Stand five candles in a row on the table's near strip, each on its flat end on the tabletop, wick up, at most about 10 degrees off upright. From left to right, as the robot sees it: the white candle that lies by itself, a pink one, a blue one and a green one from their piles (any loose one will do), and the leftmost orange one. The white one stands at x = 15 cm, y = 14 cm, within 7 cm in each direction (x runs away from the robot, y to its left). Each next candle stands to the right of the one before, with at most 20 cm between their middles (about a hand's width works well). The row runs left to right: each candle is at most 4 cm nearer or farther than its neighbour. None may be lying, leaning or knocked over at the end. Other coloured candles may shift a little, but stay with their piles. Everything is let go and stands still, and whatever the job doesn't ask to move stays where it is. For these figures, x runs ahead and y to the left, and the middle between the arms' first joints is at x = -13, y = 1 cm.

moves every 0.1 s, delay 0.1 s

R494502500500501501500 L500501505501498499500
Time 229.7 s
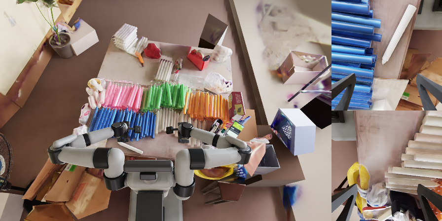C561 R533800366500600499500501600089e587713314 L440801368499600501503501400089e386714314

R489504500 L500502509501495498500
R476508499501503503491 L498503519503491496492
R467510499501504505491 L499504525504488495492
R471509497500502504495e491511519 L499505519503490496495e503504508
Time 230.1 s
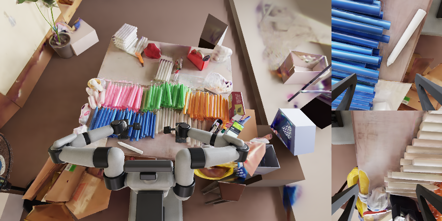C561 R527802366498600501503500600083e586717318 L439801374503600506511505401083e386716315

R471508498500502504495e489511519 L500506517502490495495e504504509
R471508502501504503495 L500503523503489495495
R472509502501504504500 L501500527505490495500
R470512497499503504495 L501505521503490495495
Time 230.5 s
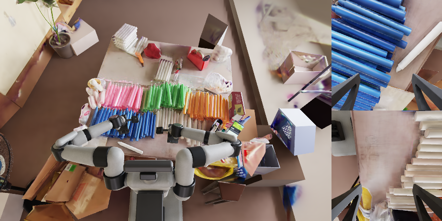C561 R514804366492600502506498600075e581724325 L438803384509599512527509404076e387719318

R469512498500504504495e484526518 L500508522503488495495
R469510499500504504500e484522516 L499506522503489496500
R471509499500504503495 L501505521503490495495
R469510500501504504495 L500506523503488494495
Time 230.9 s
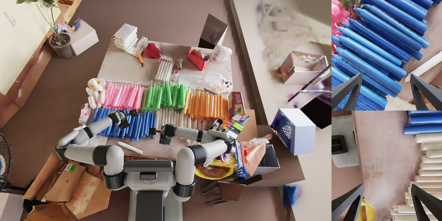C561 R502808365487599503511498599070e576735332 L437804394513597519542512410070e388726321

R470511497500503504500 L499505522503489495500
R470512495499503504495 L501506520502489495495
R469512499500504504495e477529508 L502506523503488494495
R471511498499504504500e478523507 L500505522503490495500
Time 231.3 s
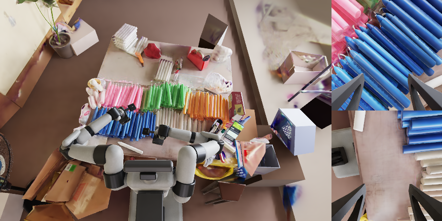C561 R489811365481598506516497599063e568749335 L436805405516595528557514419063e389733324

R471510499500504503495 L501507520502490495495
R468510500501504503495 L501506524503488494495
R469510496499503504500 L501505522503489495500
R470510499500503504495 L502506520503490495495
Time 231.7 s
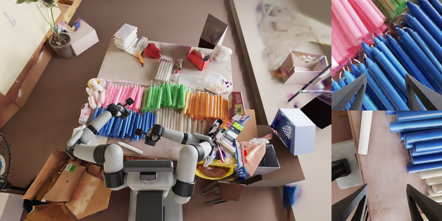C561 R476815364475597507521498598057e559760336 L435807415518592536570514430056e392741327

R469511502501504503495e474522499 L503506523503489494495
R471510500501504503500 L502505522503489494500
R469509497500504504494 L503505522503490494495
R467511499500504504494 L503505525504489494495
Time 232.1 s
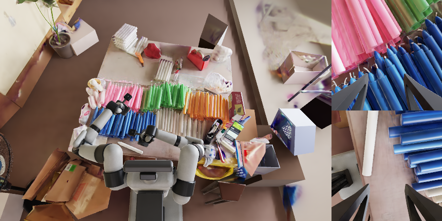C561 R463818364470595510526498596049e548769334 L434809425518588544582511445049e398749330

R471511499500503503500e476515496 L503504523504490495500
R470509500501503504495 L506503523504490494500
R467510500501504504495 L505503526504489493495
R470510498501503504500 L504503524504490494495
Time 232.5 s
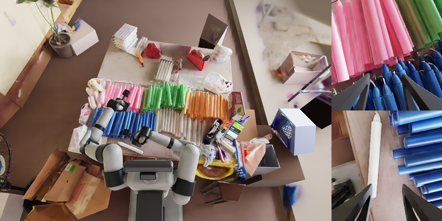C561 R452822364467593512531498595043e539775333 L433811434515585551590509458046e403755333

R474508498501502504500 L505502520503492495495
R479507499501503502500 L505502518503493495500
R482507499500502502500 L502500516503494496500
R484505498500501502500 L503499513503495498500
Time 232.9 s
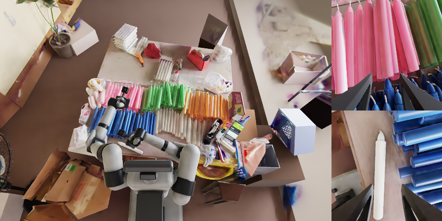C561 R441824364462591515535500594042e531779330 L433812442515581556595503470040e410759336

R489506500e488507493 L502500511502496499500
R490505499500501501500e489507492 L503499509502497498500
R492505495 L501498508502498499500
R495505497 L501496508502498499500
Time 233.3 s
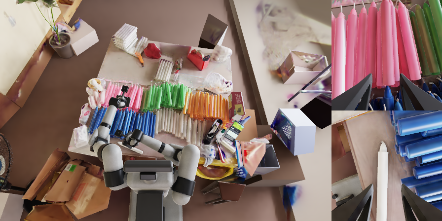C561 R438825365461591516536499593042e527781328 L433813445514580558597502475040e413760338

R495504499500501500500 L501498506
R495503499 L501496508502498499500
R494504498 L501495508503498499500
R495504499 L501496507
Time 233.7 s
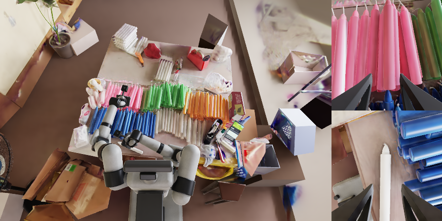C561 R436826364461591516537500593042e525781327 L433813447513579560598500478040e414760339

R497503499 L501497505
R499503500 L501498503
R500503500 L502495503
R500503500e499503496 L503495503
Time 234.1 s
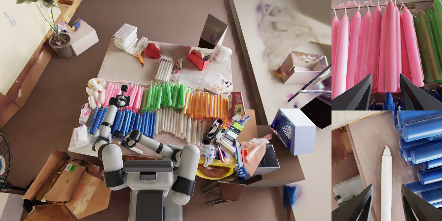C561 R435826364460591516537500593042e524782327 L432814447513579560598500479040e415760339

R500502500 L503495503
R499502497 L502496503
R500501498 L501497502
hold
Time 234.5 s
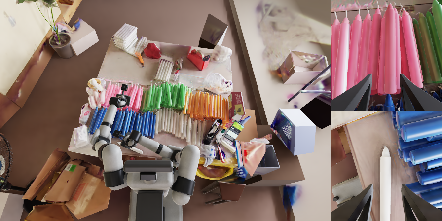C561 R435827364461590517537499593042e524782326 L433813448513578561598501479040e415760339

hold
hold
hold
R501509499500501501500 L502508500
R501517499 L504515500
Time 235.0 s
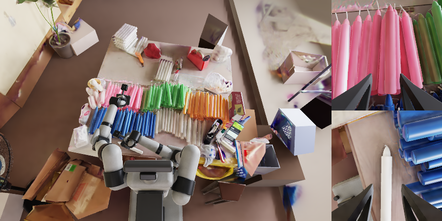C561 R435827364461590516537499593042e524782326 L433813448513578561598501479040e415760339

R501528498 L506524500
R504537497 L508531499498500500500
R503531498 L507530497
R502523499 L505521498
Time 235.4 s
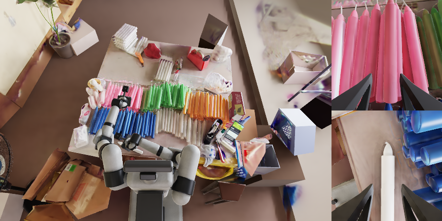C561 R434837363460590517538500593042e525783325 L434821449512578561598501479040e418761340

R501514501 L502513499
R501510500 L502511499
R500506500500500500470e498503495 L502507499499500500472
R500504500500500500470e498503496 L502504498499500500472
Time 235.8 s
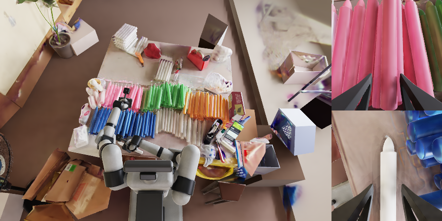C561 R435843363460590517538499593028e525784324 L435826449512579560598501479027e420762341

R500502500500501500484 L500501499500500500485
R500501500500501500490 L499502498500500500491
R501500500500501500490 L500502499500500500491
R501501501500500500490 L499501499500500500491
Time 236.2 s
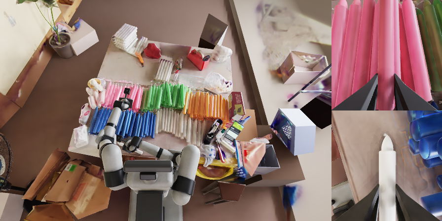C561 R434843362460590517538499593022e525784323 L435826449513579560598500479022e421762341

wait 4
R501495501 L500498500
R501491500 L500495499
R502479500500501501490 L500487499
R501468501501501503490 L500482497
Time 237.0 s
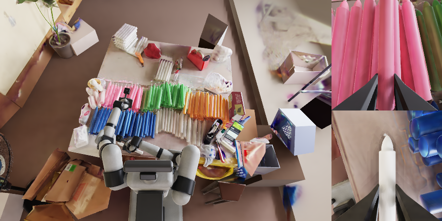C561 R435841362461591516538499593022e525784322 L435824449513578561598500478022e419762340

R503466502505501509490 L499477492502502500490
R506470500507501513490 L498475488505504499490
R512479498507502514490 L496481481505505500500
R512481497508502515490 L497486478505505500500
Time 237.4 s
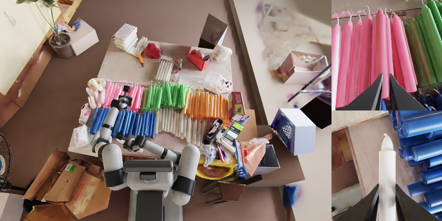C561 R436828363449583524539498592022e532785320 L437813447518573566596501473010e413763336

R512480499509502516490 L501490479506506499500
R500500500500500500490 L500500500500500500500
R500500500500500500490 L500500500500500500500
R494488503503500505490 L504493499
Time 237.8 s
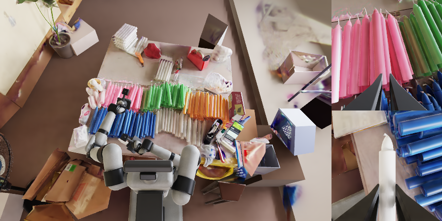C561 R438825362441575528541497591022e542786315 L437811442521571568595502469010e407765330

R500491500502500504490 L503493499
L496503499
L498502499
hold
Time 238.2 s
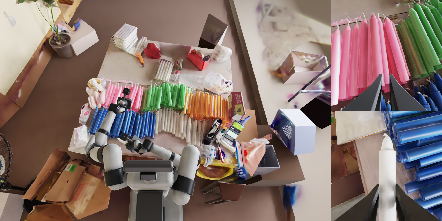C561 R438822362438573530541497591022e542786315 L438809442522569569595502467010e407765329

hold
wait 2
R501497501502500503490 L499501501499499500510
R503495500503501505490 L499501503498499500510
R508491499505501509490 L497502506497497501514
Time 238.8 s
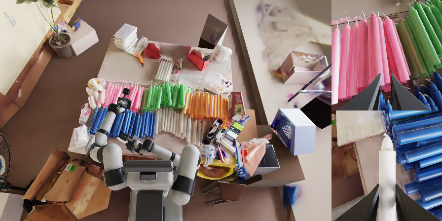C561 R439822362436570531541497591022e545786313 L437810442521571568595502468018e408764330

R509485500508501514490 L498500509497496501510
R513485501509502516490e529499472 L497499511497496501513
R514487499508502516490e526499469 L495500511496495501509
R513487495508502517490 L494499511496495502509
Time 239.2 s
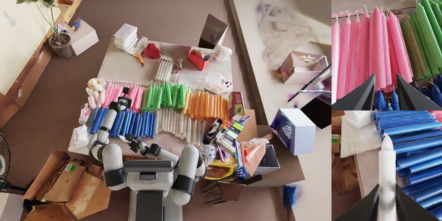C561 R442815363423549541544496590022e554785305 L437813444518575564596500474034e411763334

R512486496508501517490 L496497512497495502506
R513489498509501516490 L497497509498497502500
R512489498509502516490 L497497507498498501500
R511496496508502516490 L497497504e507503503
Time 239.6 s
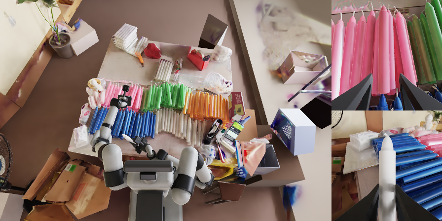C561 R446808362415524547547495588022e561784297 L436813447514577562597500478039e415762338

R511504496508501516490 L499497502e506506500
R510505497508501516490 L503498500
R509503498509502516490 L503502498
R508501498509502516490 L501502499
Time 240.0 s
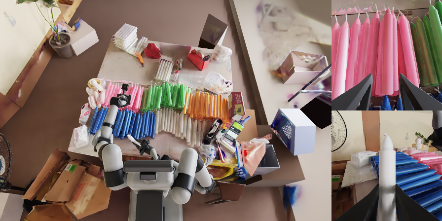C561 R452808361414493551551496586022e560786290 L434812448513577562598500479039e416762339

R507499498509501517490
R507499499509501517490
R507500500508502517490
R505503502505502513490
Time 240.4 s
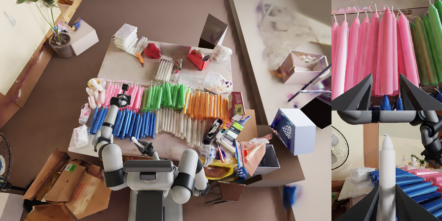C561 R455808360418470549553496585022e553790288 L435812448513577562598500479039e416763339

R502506503503501508490
R502505503502501506490
R502504503502501505490
R500503502 Le503505499
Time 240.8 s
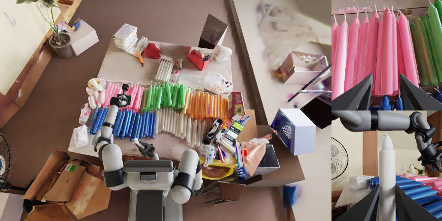C561 R456811360423458548554498584022e546793288 L435812448513577562598500479039e417763338

R500504503 Le503505498
R500504503
R500505503
R500503503 L498498501
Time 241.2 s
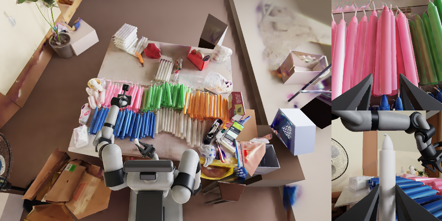C561 R456812360424457548554498584022e544794289 L435813448513578561598500478039e417764338

R501503502 L499498501
R501503502
R501503502
R501503502
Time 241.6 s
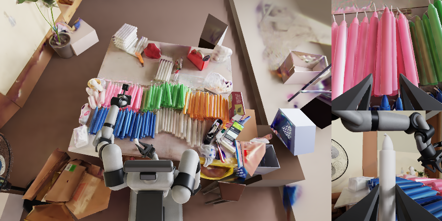C561 R456812360424456548554498584022e543794289 L435812448513578562598500479039e417764338

R501503502
R501503502
R501502502
R501502502
R500501501499501499526 L500508500
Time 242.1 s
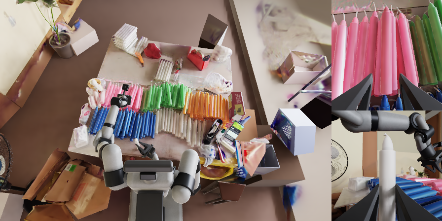C561 R456812360424456548554499584022e543794289 L435812448513578562598500479039e417764338

R500500502499501499526 L500516501
R500497501500500500518 L501527501
R499496498 L501533501499500501500
R501496496 L504529500
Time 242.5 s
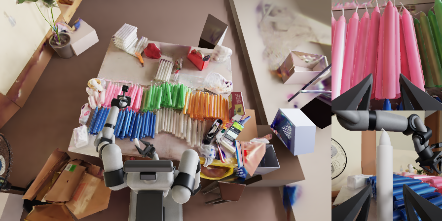C561 R457814361424458550555499584046e544794289 L434821449512578561598501480039e419765339

R505495494 L505519501
R513494491 L503508504
R519493488 L502506503
R522488492 L501503502501500500473
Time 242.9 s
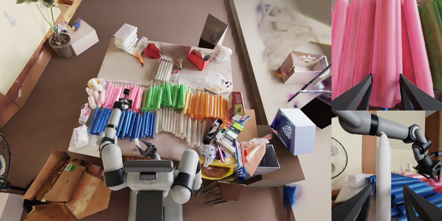C561 R461814359423459549555498584046e547793288 L435827448512579560598501479039e421765339

R523484498 L501502501501500500473
R522478505 L501503500500500500484
R522475510 L499504499500500500491
R518476514499499501500 L499503499500500500491
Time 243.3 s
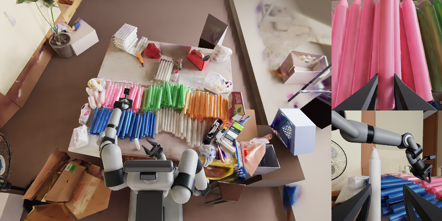C561 R472807361424458550555499583046e557788289 L435826449513578561598500479021e422765340

R515478516496499502500 L499503499500500500491
R508480519493498503500 L499499499
R503481521491497503500 L500494499
R501481522490497503500 L501480494502502500490
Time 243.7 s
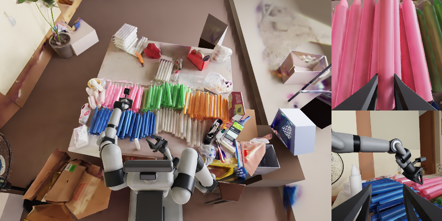C561 R476802368425460553555507583046e565783292 L435826449513578561598500479021e421765339

R501480522490497503500 L500467490504503500490
R499486511495497502500 L496477493503502501490
R499487509495497502500 L498482488506504500490
R499488514491497503500 L502479479509507499490
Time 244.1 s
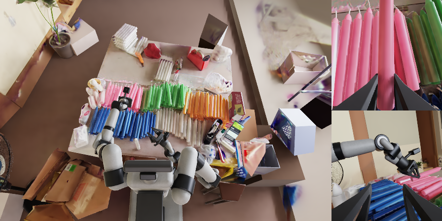C561 R478797377425466556552521583046e569779298 L437816445518574565596500473021e414767333

R499485512494498503500 L502481482507506499490
R499483515495498503500 L503485483509507499490
R500485518491497503500 L511482480513509498490
R501480522490497503500 L519482475514512497490
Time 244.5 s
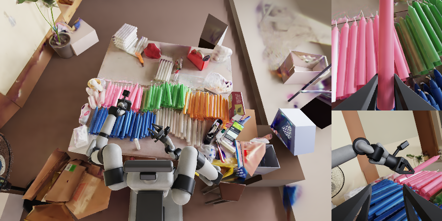C561 R479793385425470559550533580046e572775302 L441808437527563573593504462021e406770322

R501478522490497503500 L517486474513512497490
R501481522490497503500 L515486475514512498490
R501482522490497503500 L517484475514512498490
R501480523490497503500 L518485474514512498490
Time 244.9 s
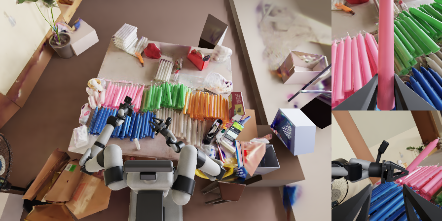C561 R480788395424477561546547575046e575770307 L449802427543547577585508448021e399772310

R500479523490497503500 L518483475514512498490
R500480522491497503500 L517485476513511498490
R500482519492498503500 L516486479512510498490
R499486512494498502500 L512489484509507499490
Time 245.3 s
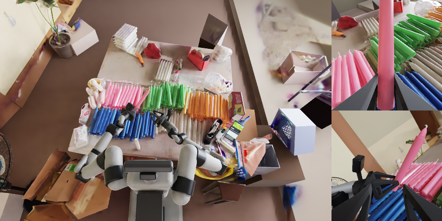C561 R482782405423483561542559569046e576766312 L456797418556531577577516438021e396772301

R498488509495498502500 L509490487507506499490
R498489508495498502500 L508489489507506499490
R498489508496499501500 L508490491507505499490
R498492506497499501500 L507492492506504499490
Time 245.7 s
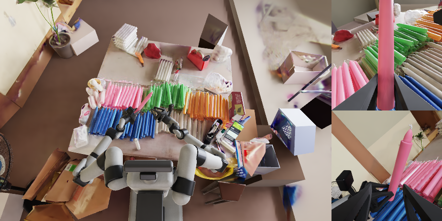C561 R483779409422487561540565565046e577764315 L459794413562523575573520434021e394771297

R497494504 L506492494505504500490e495494499
R497494502498499501500 L505492495504503500490e494492501
R497495502 L504492497503502500490
R498495503498499501500 L504493497503502499490
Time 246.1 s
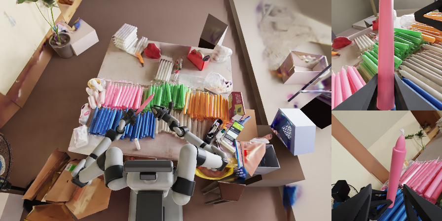C561 R482777411421487561538567564046e576763317 L460793411565520574570523432021e393770296

R498495503 L504491497504502499490
R498496503498499500500 L505493496503502500490
R497497501 L504495496502502500490
R498497500 L503494498
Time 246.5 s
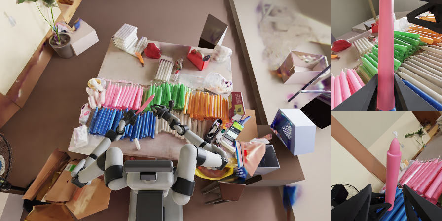C561 R482776412421488560537569563046e576762318 L461792410566518573569524432021e393770296

R498499499 L502495499
R498500498 L502496499
R498500498 L503496499
R497499498 L502497500
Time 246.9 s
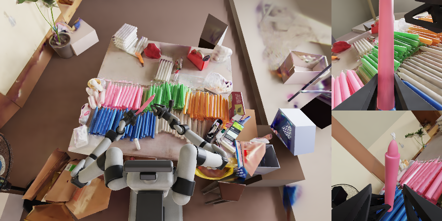C561 R482776412421488560537569562046e576762318 L462792410566518573569525432021e393770296

R498499498 L501497500
R498499498
hold
hold
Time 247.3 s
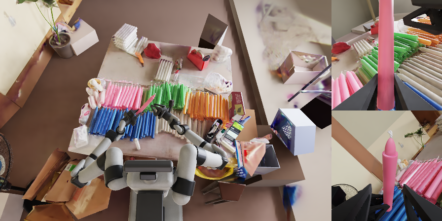C561 R482776412421489560538569562046e576763319 L462791409567517572568525431021e393770296

hold
R493500504
R487501509500499501500
R480499515501499501491
R477501516500498500491
R480497511501498500495
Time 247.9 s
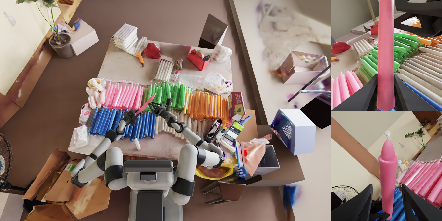C561 R476776417421488560536570562037e571765322 L462791409567517572568525431021e393770296

R487497507
R494500503501500499475
R498503501500500499475 Le496494504
R497501499500499500487 Le496494504
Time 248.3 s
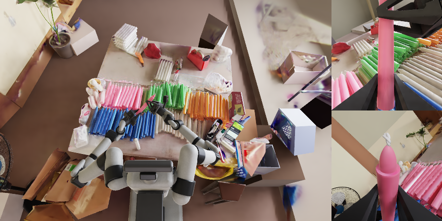C561 R474775420421488560536570562022e568766325 L462791409567517572568525431022e392769296

R497500498501499500490
R497501498501499500490 L499500500500500500526
R497500498500499500490 L499500500500500500526
R500500501 L496500495500500500519
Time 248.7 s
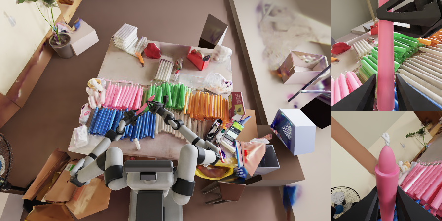C561 R473775419420488559536570562022e568766325 L462791409567517572568525431043e391767296

R505500505 L491499492
R509502505502500499490 L484501486498498500500
R512503504503499498490 L479504483496497500500e480470492
R511508490505498495490 L484512491491494501500e485475500
